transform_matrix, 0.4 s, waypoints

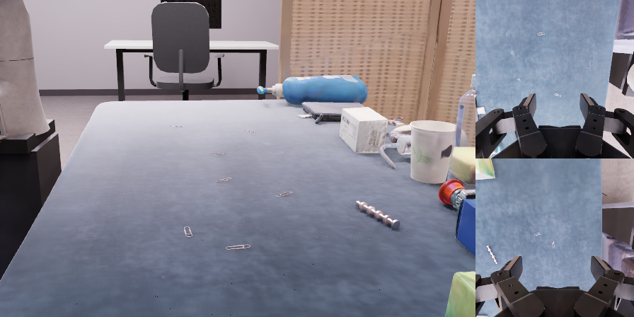R 347 -245 305, 2 -1 -100, -100 -1 -2, 85. L 331 259 312, 0 1 -100, -99 -13 0, 56. Camera 388 -736 258, 5 96 -29, 100 -5 2
right matrix: 0.008 -1.000 0.020 0.347 -1.000 -0.008 -0.009 -0.245 0.009 -0.020 -1.000 0.305; gripper: 0.085
left matrix: 0.133 -0.991 0.000 0.331 -0.991 -0.133 0.014 0.259 -0.014 -0.002 -1.000 0.312; gripper: 0.056

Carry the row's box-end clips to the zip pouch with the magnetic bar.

right matrix: 0.168 -0.986 0.008 0.464 -0.984 -0.168 -0.055 -0.185 0.055 0.001 -0.998 0.224
left matrix: 0.751 -0.648 -0.126 0.384 -0.640 -0.762 0.102 0.328 -0.162 0.004 -0.987 0.270; gripper: 0.017
